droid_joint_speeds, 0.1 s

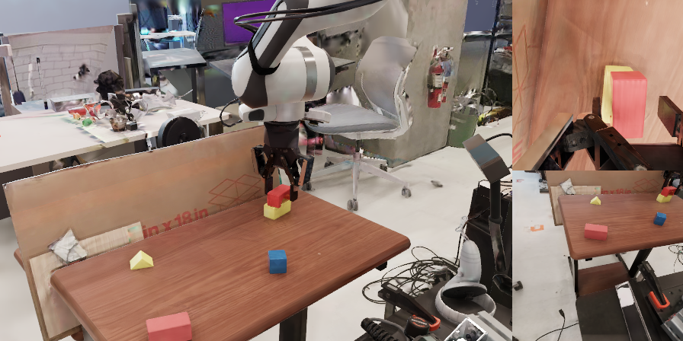R joints -4 42 -10 -94 9 135 -124, 670 -142 52, -1 0 -100, -96 -29 1, 59. Camera -55 485 484, 74 -57 -37, -61 -79 0

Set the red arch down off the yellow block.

[-0.01, 0.00, 0.01, 0.00, -0.01, 0.00, 0.00, 0.32]
